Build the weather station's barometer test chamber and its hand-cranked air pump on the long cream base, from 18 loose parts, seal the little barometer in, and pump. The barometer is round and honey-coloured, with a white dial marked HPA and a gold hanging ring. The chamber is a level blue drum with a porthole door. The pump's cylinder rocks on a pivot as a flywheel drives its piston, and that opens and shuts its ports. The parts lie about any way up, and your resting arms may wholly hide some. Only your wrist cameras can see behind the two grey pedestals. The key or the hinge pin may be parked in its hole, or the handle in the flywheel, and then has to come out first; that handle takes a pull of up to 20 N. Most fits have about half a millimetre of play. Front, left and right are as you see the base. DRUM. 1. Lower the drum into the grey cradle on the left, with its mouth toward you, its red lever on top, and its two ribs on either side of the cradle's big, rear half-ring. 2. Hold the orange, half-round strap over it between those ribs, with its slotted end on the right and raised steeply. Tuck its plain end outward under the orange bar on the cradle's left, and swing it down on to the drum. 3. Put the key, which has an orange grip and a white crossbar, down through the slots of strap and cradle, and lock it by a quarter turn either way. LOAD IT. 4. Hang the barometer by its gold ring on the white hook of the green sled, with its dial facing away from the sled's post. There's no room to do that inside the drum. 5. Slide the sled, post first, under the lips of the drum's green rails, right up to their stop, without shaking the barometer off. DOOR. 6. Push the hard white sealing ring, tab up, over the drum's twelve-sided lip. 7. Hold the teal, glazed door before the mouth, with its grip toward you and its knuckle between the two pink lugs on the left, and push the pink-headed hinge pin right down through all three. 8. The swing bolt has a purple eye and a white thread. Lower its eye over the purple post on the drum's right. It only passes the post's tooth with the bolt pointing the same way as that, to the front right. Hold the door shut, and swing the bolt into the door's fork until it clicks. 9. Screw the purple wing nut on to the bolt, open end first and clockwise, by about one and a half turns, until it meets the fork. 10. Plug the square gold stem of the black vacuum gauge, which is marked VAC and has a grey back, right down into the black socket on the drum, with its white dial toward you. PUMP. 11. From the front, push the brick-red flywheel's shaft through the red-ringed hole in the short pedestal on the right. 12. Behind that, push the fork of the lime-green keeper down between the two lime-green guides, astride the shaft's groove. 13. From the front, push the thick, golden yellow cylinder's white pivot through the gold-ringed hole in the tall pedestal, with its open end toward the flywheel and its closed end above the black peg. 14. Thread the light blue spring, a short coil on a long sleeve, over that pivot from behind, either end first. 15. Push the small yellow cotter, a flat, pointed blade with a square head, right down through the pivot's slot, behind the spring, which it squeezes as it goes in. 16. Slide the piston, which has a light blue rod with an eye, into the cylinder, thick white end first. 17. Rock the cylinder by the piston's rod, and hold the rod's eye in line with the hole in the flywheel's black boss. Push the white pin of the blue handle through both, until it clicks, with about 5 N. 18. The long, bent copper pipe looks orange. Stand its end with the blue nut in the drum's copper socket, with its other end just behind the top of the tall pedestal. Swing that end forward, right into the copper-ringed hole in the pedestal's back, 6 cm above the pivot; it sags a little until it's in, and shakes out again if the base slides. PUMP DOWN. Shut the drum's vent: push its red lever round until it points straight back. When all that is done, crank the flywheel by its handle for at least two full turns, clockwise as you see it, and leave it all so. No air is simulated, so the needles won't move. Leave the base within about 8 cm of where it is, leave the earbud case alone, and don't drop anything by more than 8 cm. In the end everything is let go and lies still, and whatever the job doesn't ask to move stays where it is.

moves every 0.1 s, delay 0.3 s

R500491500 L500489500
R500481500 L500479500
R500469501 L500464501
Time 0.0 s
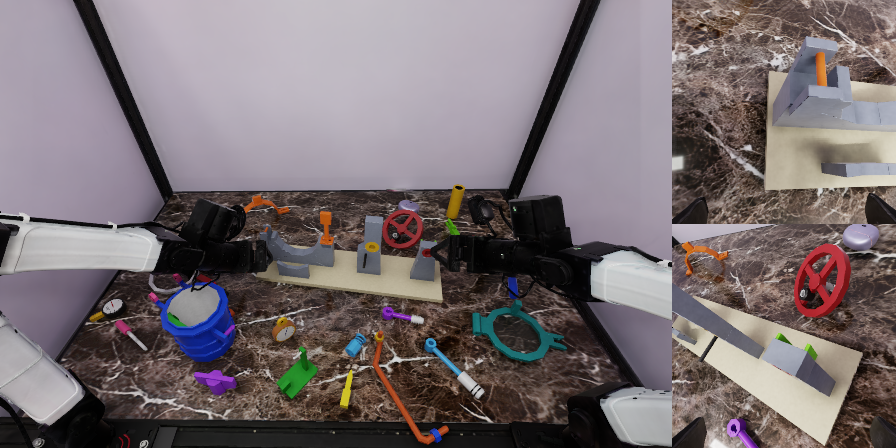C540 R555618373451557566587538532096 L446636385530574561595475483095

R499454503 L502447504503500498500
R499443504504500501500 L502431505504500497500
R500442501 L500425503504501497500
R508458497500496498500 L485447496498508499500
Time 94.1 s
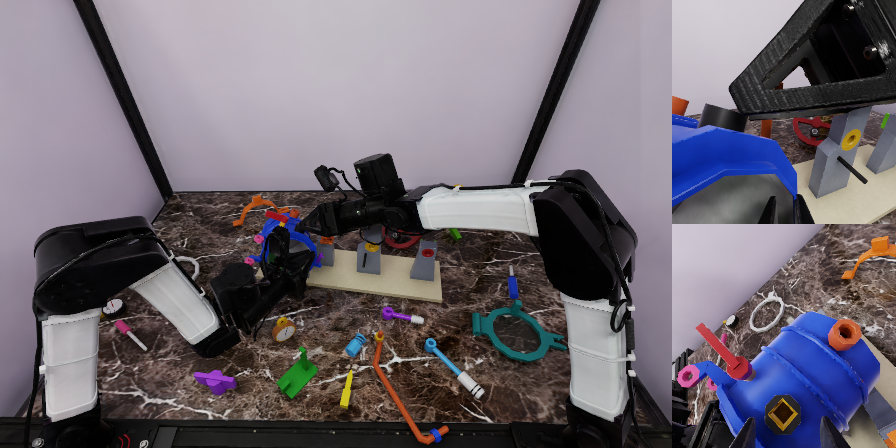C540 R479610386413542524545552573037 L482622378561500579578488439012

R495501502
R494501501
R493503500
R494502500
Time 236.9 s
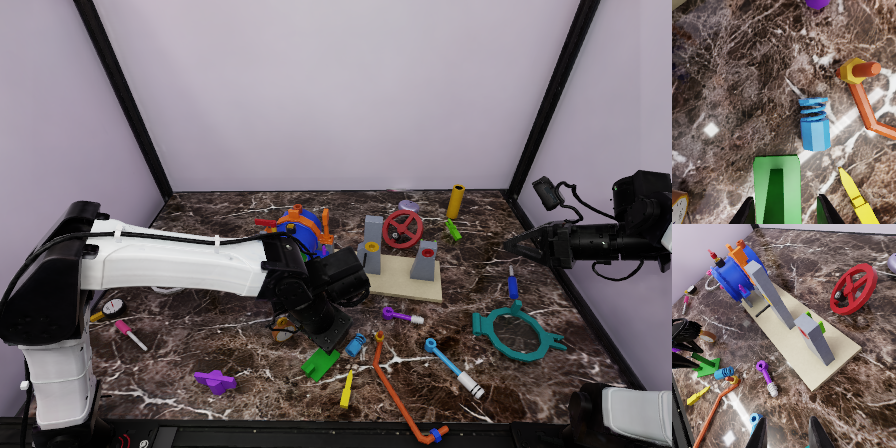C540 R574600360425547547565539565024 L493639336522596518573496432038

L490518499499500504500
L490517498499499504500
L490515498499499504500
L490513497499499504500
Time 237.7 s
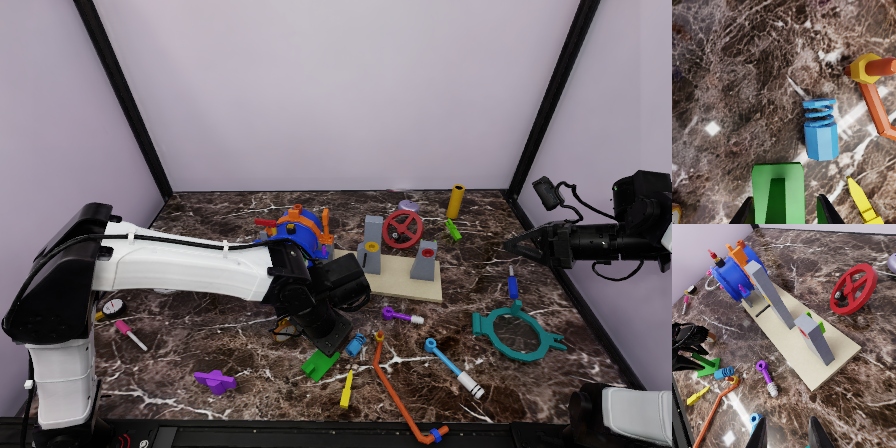C540 R574600360425547547565539565024 L493643336521596518573497432038

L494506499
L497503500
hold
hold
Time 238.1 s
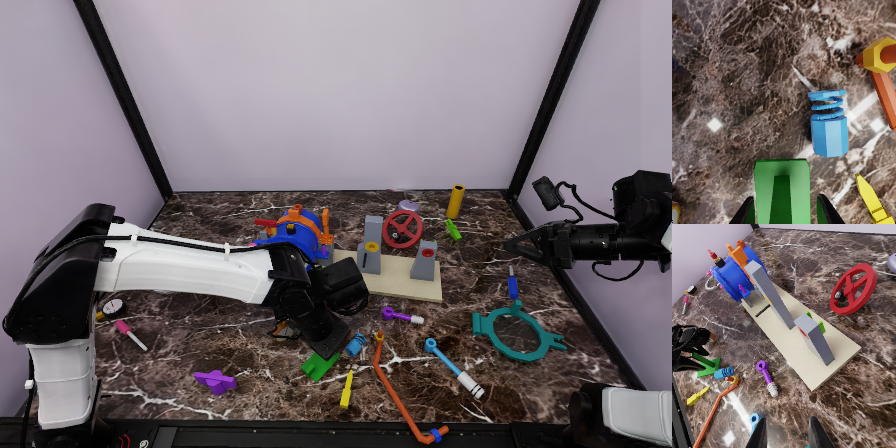C540 R574600360425547547565539565024 L491645336518597517573498432038

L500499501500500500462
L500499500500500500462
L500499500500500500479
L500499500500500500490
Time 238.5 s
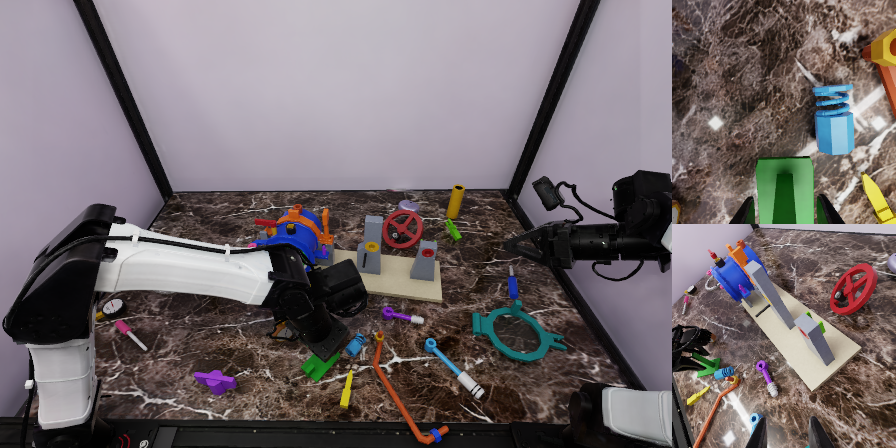C540 R574600360425547547565539565024 L491645336518597517573498432016

L500499500500500500490
L500499500500500500490
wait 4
L500488500
L500477500
L501468510500496500490
L504461520500491499490
L504467534500485499490
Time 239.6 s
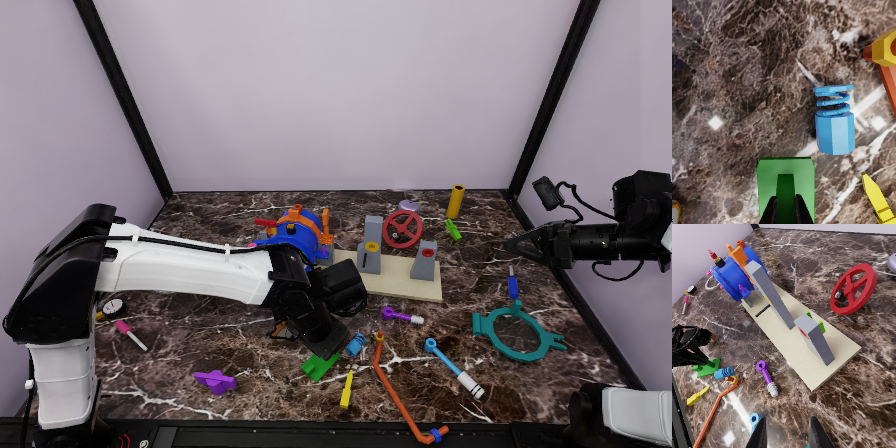C540 R574600360425547547565539565024 L490644336517597516573499432011

L499481541500481501490
L495496531499484503490
L491502532499483504490
L493499532499482503490
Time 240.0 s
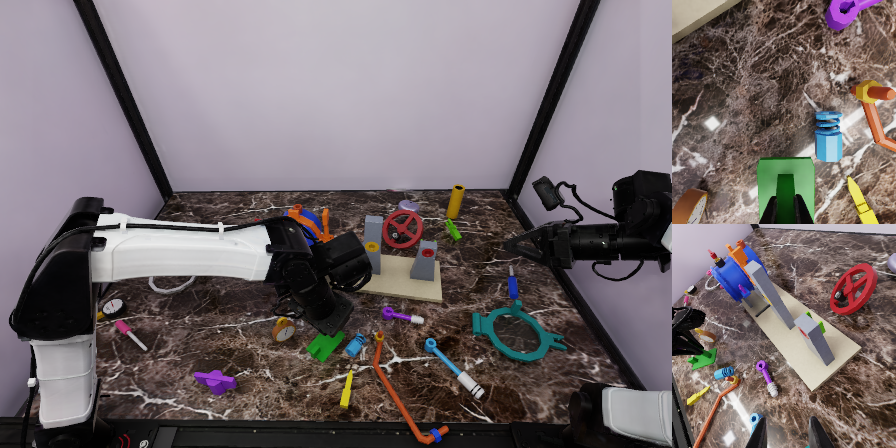C540 R574600360425547547565539565024 L494635344519596519580496440011

L497493531501484501490
L496494531501484500490
L493497525501486501490
L494497522501488501490
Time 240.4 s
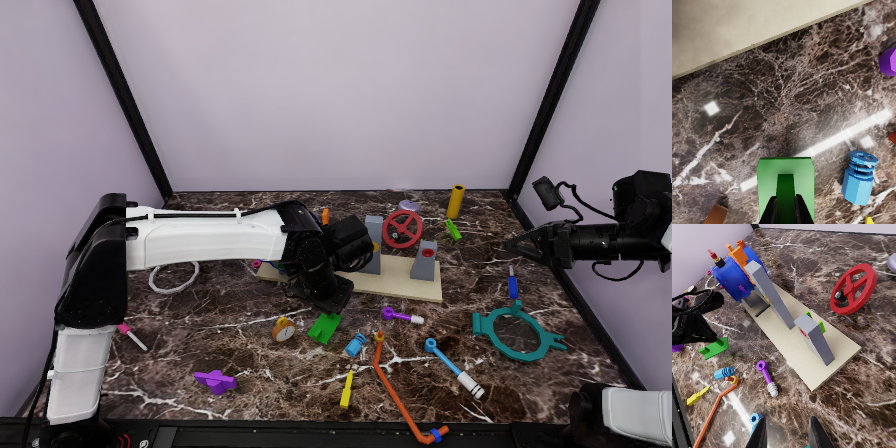C540 R574600360425547547565539565024 L492637355513597519589497454011

L496497519502490501490
L497500513502492501490
L498501508502495501490
L499503505501496500490
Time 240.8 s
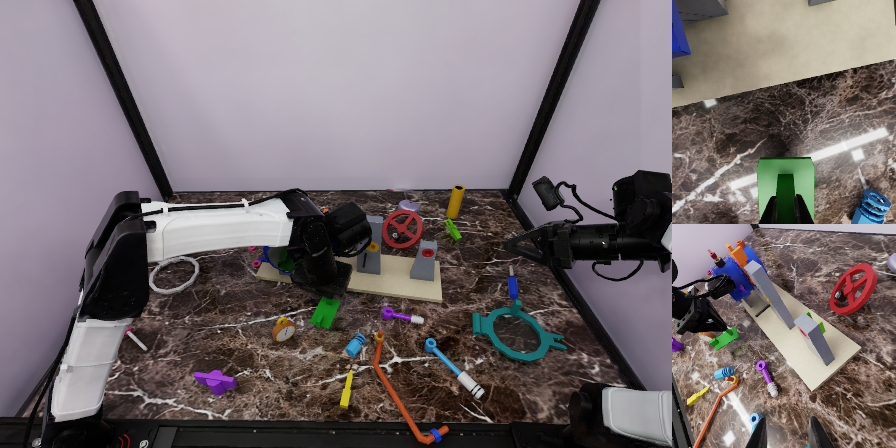C540 R574600360425547547565539565024 L491638361510597521593498464011

L500504505502497500490
L500506506502497500490
L500508506502497500490
L499510506502497500490
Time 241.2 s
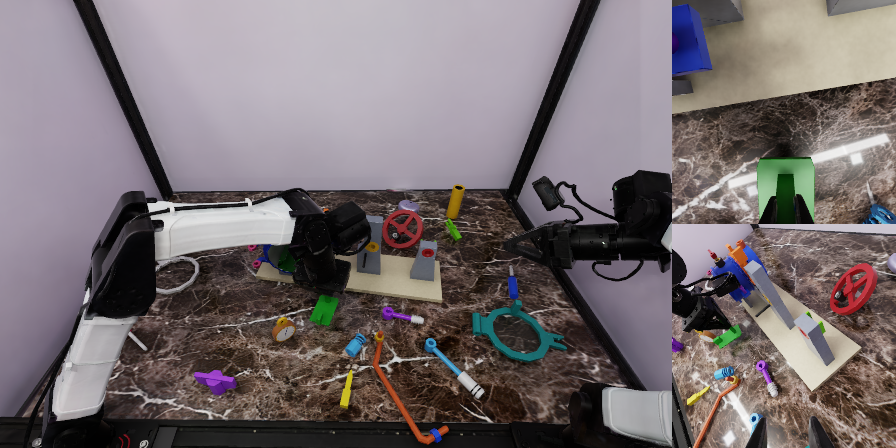C540 R574600360425547547565539565024 L490639363509597521595499467011

L498508505
L498506504
L500503503
L500503503
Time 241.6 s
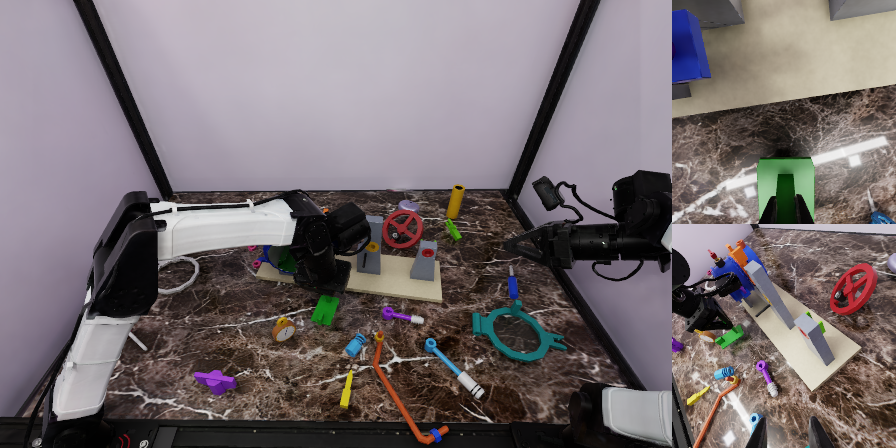C540 R574600360425547547565539565024 L490640363509597521595498469011

L499503502
L499503502
L499503502
L499502501
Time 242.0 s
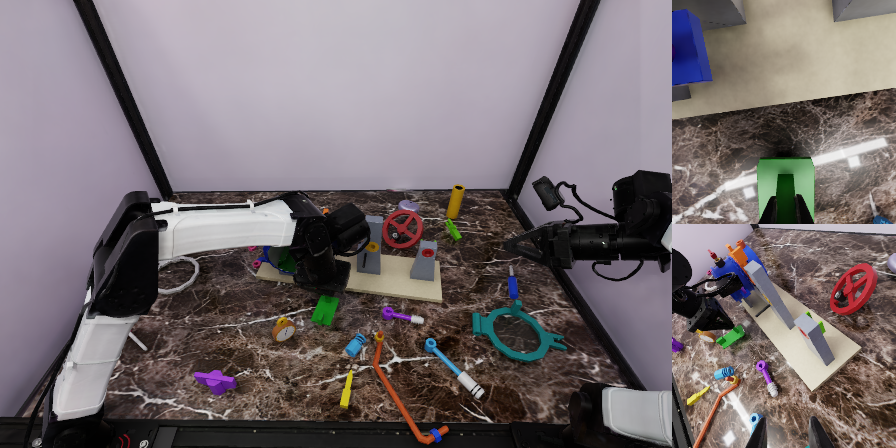C540 R574600360425547547565539565024 L490641364509597522595498469011

hold
hold
hold
hold
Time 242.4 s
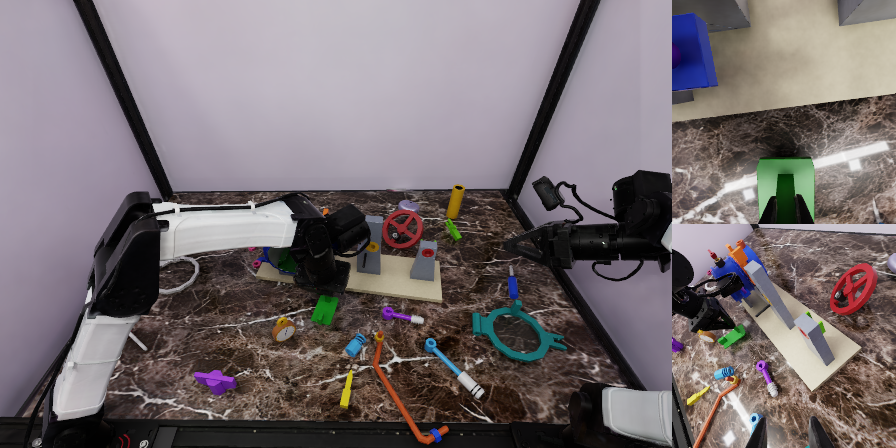C540 R574600360425547547565539565024 L490641364508597523595499470011

hold
L502501500
L504503501500501498490
L504505502
L503507501
L502507500
L500508500499500499490
L500506500
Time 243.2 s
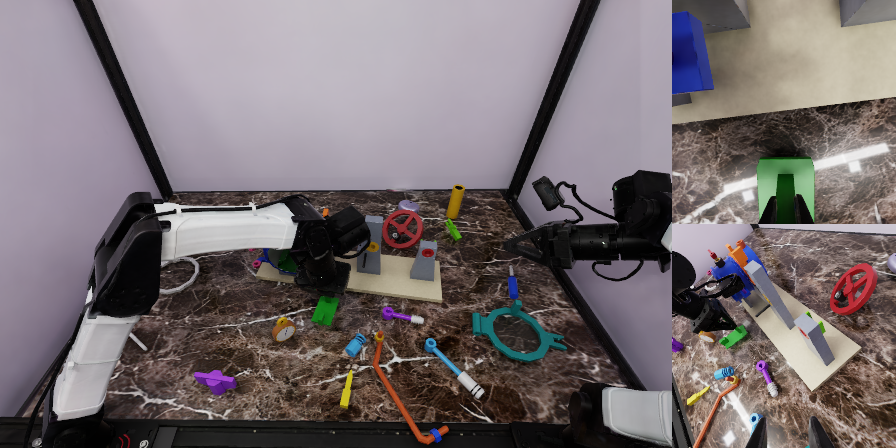C540 R574600360425547547565539565024 L490643365509597524596498470011

L501504500
L501504500499500500490
L500504500
L500503500
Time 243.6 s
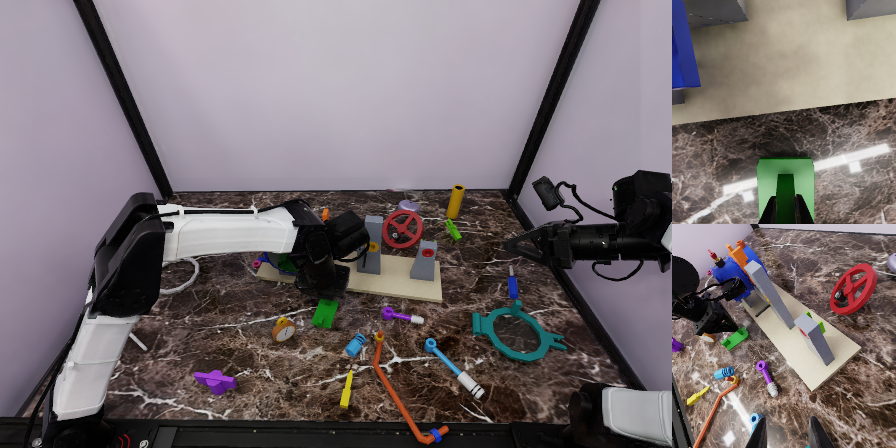C540 R574600360425547547565539565024 L490645365509597524596498470011

hold
hold
hold
L500501500499500500526
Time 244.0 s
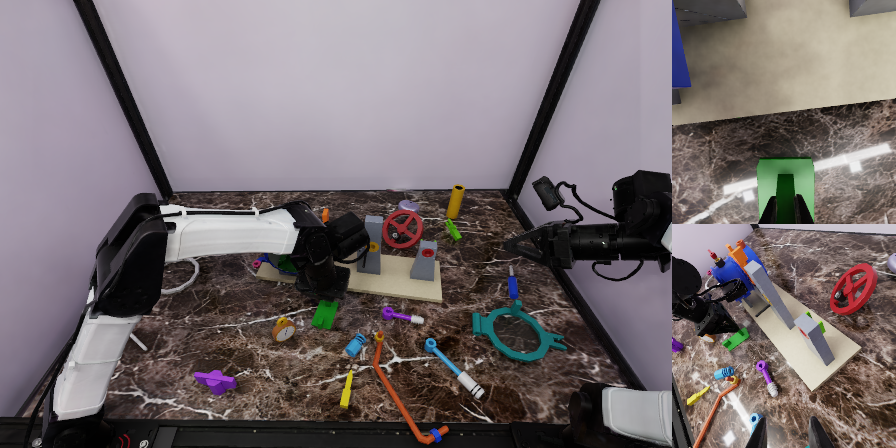C540 R574600360425547547565539565024 L490645365508597523596499470011

L500501500499500500526
L500501500499500500523
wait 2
L501498500
L501498499
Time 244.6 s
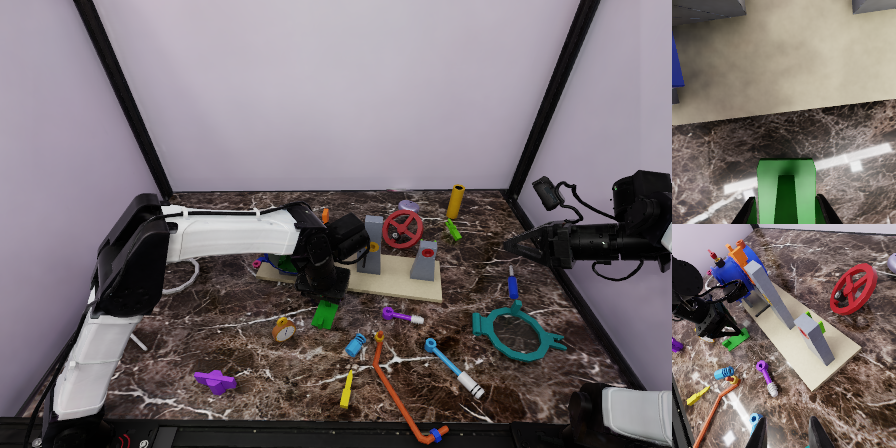C540 R574600360425547547565539565024 L490646365508597523596499471036

L499492495
L496486492498501501500
L497480491
L498473491499501500500
L502466493501501498500
L504463493502501496500
L504467493502500496500
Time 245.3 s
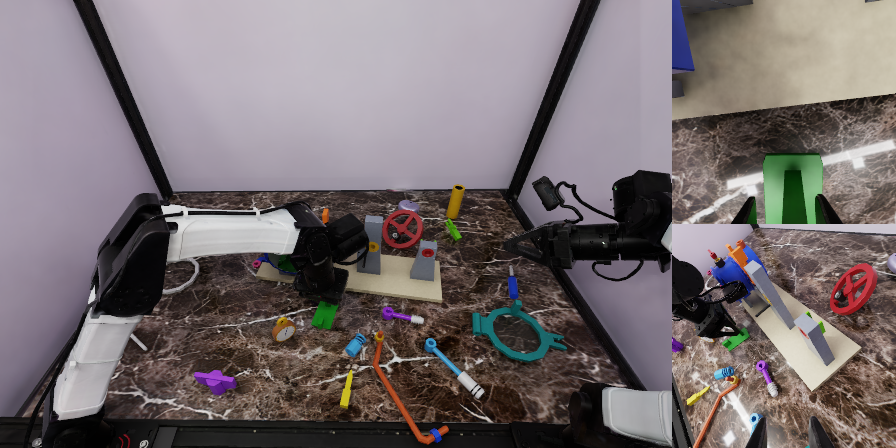C540 R574600360425547547565539565024 L488645364505598521596501471036

L504469495502500496500
L504471496503500496500
L504473496503501496500
L504475496503501496500
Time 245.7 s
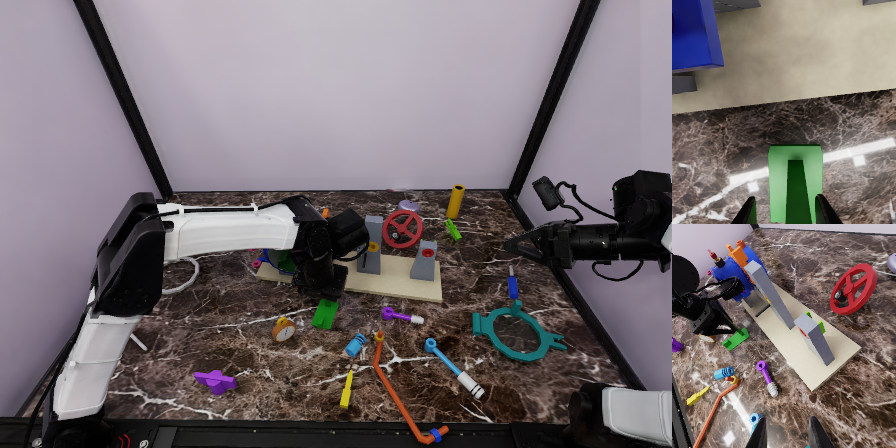C540 R574600360425547547565539565024 L488643363505598521596502471036

L504475496503501496500
L504476497503501496500
L504483497502501497500
L503492498
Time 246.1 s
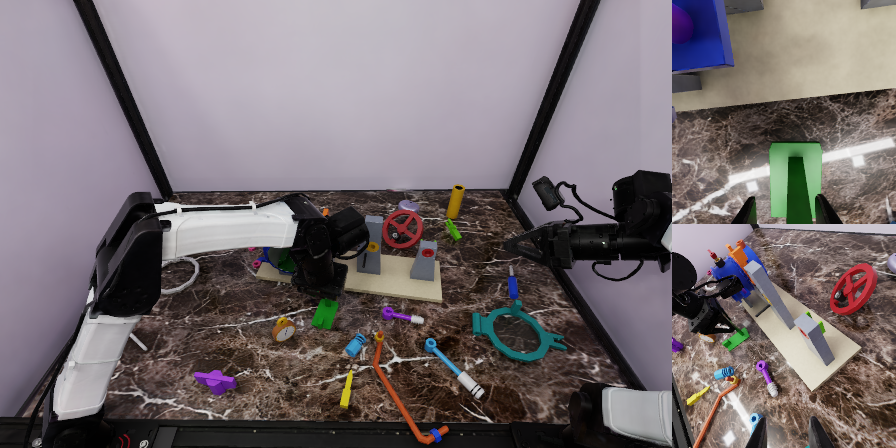C540 R574600360425547547565539565024 L488639363506597522596500472036

L501502499
L499506500
L499506500
L500506500
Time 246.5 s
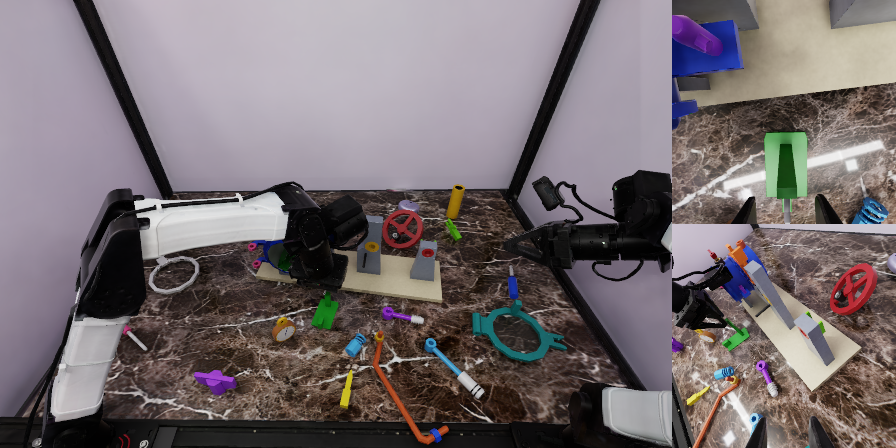C540 R574600360425547547565539565024 L489635362510597523596498471036

L500506501
L500506501
L500506500
L500506501
L500506500
L500506500
L500505500
L500504501
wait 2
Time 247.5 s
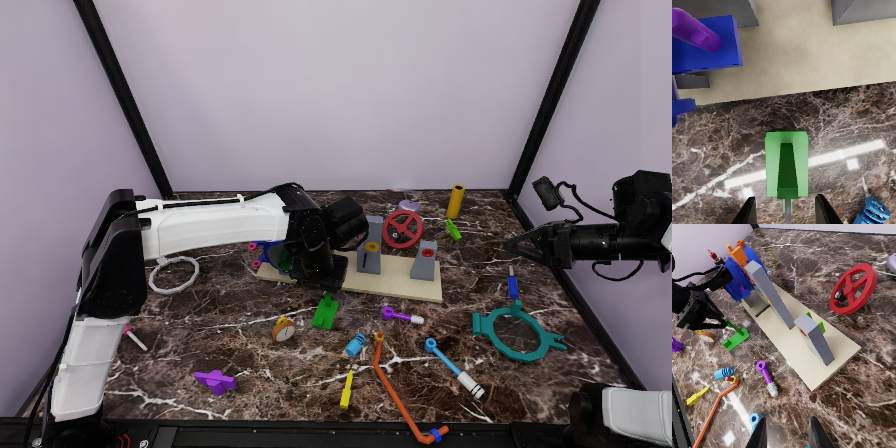C540 R574600360425547547565539565024 L489636362509597523596498471036

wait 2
L495492494501492501500
L490485486501485502500
L484480480502478504500
L480475475503475504500
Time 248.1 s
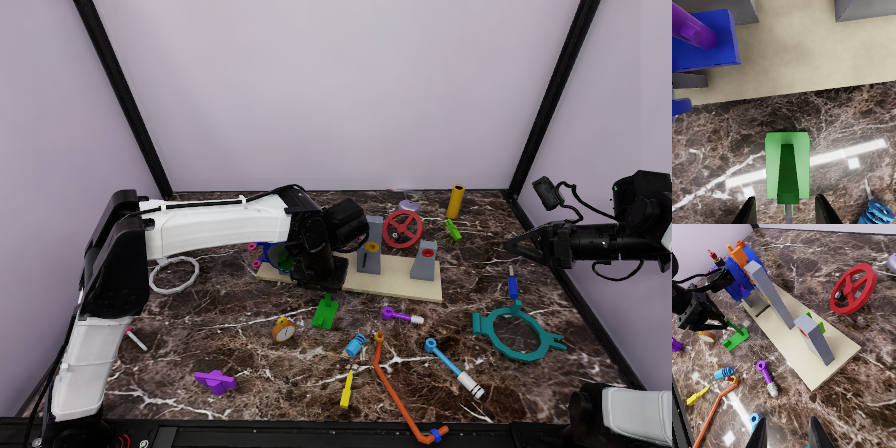C540 R574600360425547547565539565024 L489636362508597523596498472036

L476471476505473504537
L472469478507471504538
L470465480510470502524
L469463481512470501500
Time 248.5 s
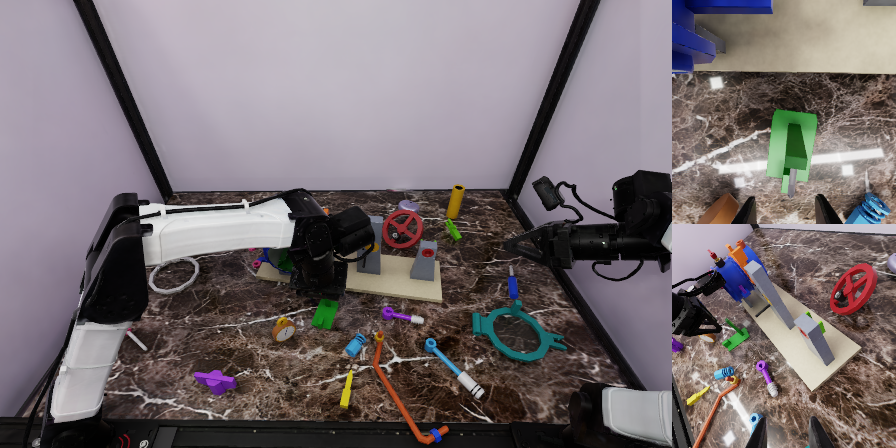C540 R574600360425547547565539565024 L487635356499597524599504490049

L469468481513471501500
L467476481513471502500
L466498483513473503500
L467513486512476503500
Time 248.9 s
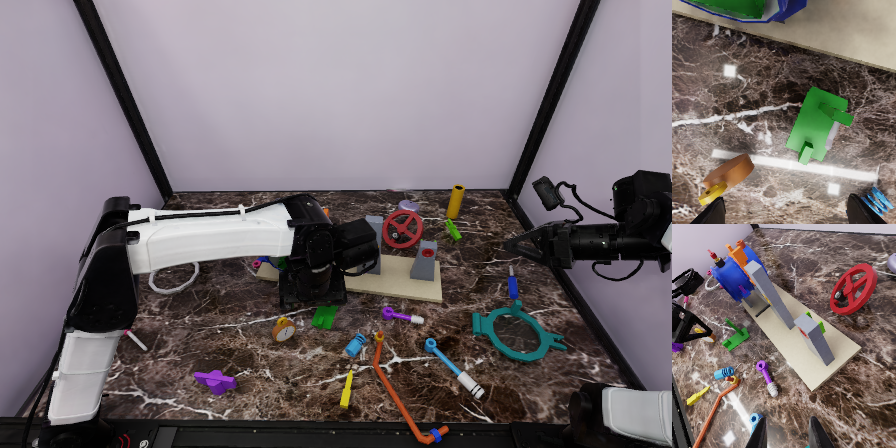C540 R574600360425547547565539565024 L482628349490594532598504520074

L470519489511480502500
L479515495511484499500
L487508499510489497500
L491503500509492496500
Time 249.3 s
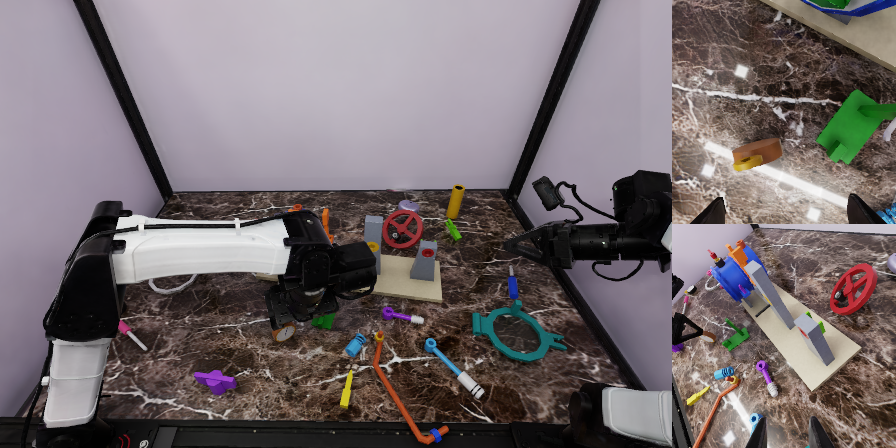C540 R574600360425547547565539565024 L474634344478591535592508538074

L492500500508494497500
L491499500507496498500
L491497500506497498500
L490498500505498499500
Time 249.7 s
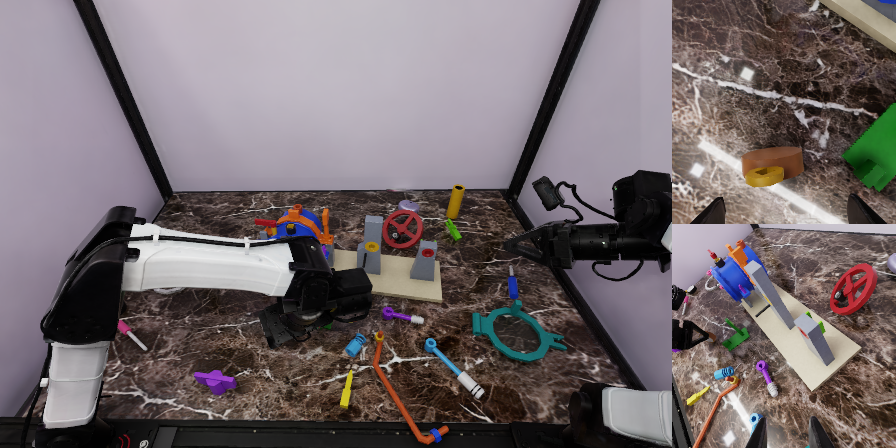C540 R574600360425547547565539565024 L472640343476589538588504547074

L490497499505498499500
L491497499505498499500
L491494499504498500500
L492491500504499500500
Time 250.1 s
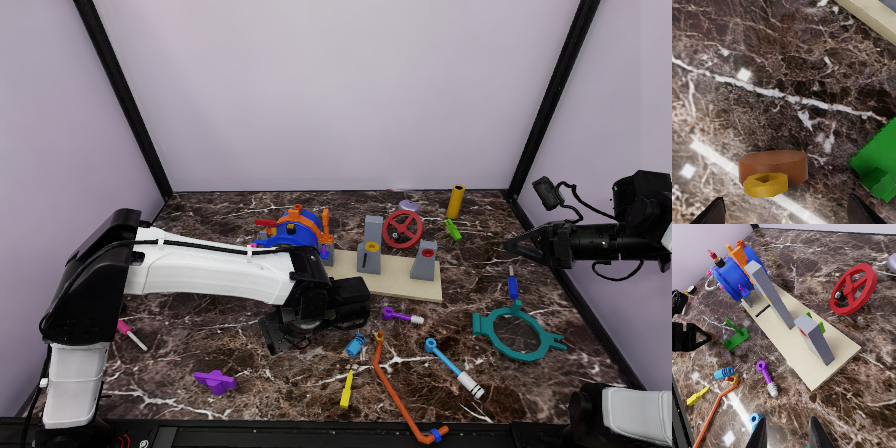C540 R574600360425547547565539565024 L472643343475588540587501550074

L492490501503500500500
L492490501
L492490500
L491490500
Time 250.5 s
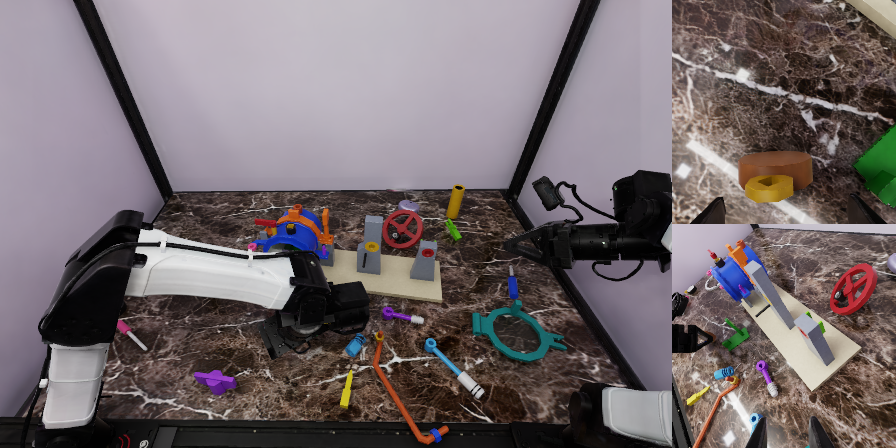C540 R574600360425547547565539565024 L472644343476588541586500551074

L492490500
L494492500
L495497499
L496501499
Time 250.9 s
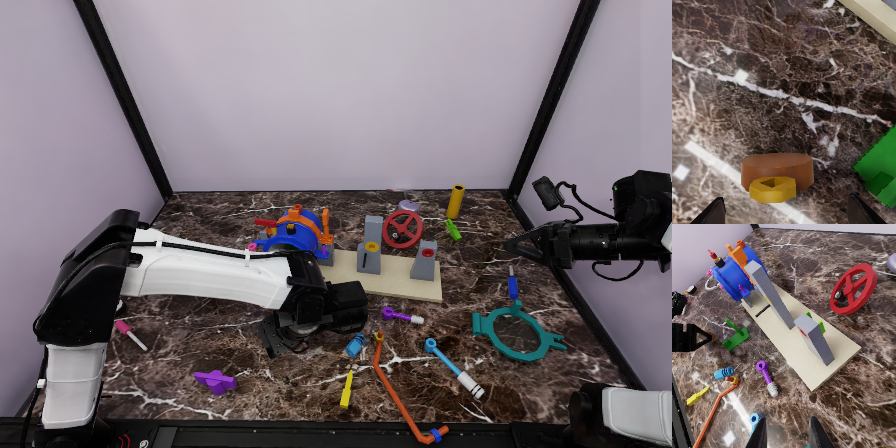C540 R574600360425547547565539565024 L471642343477588542586498551074

L496502498
L497502499
L499502499
hold
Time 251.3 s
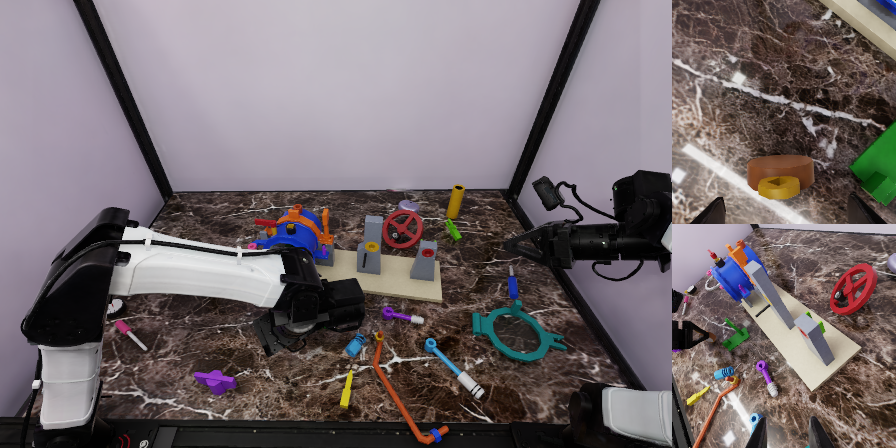C540 R574600360425547547565539565024 L470641343476587543586498551074

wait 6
L501504503500499499500
L501507505501498498500
L501509506
L500511507
L500511507
L500512508
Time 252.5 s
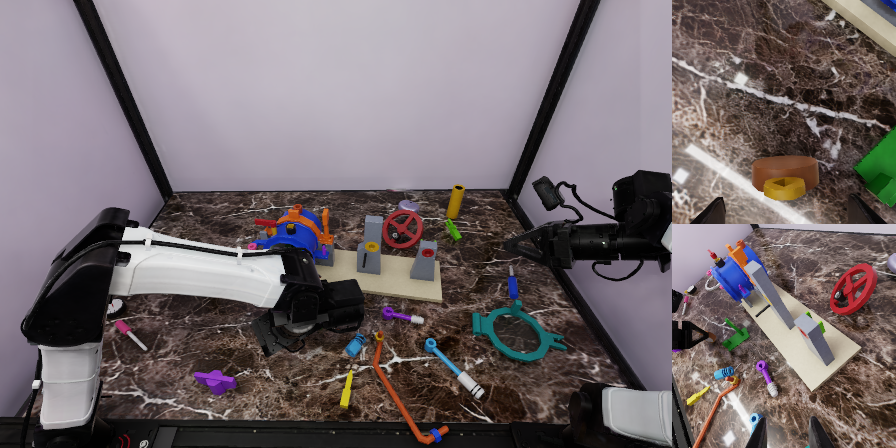C540 R574600360425547547565539565024 L469642343476587543586499551074

L500513509
L500513510
L499513511
L498514512
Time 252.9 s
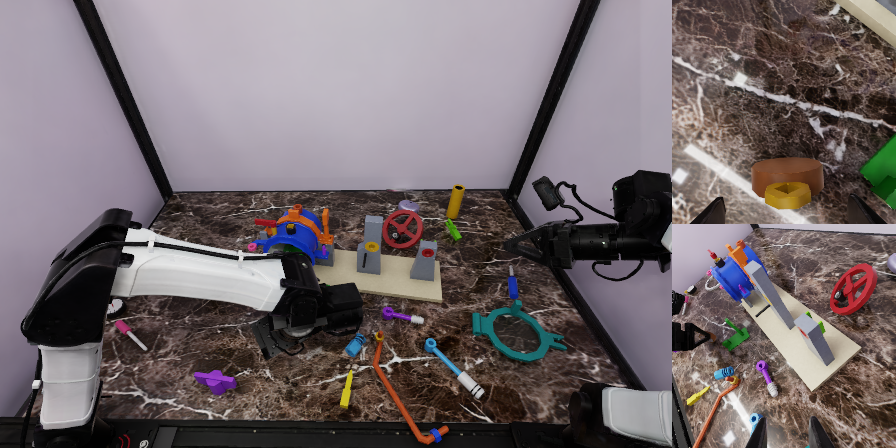C540 R574600360425547547565539565024 L469644342476587543586498551074

L497514512
L496514512500499501500
L497512510
L496513510
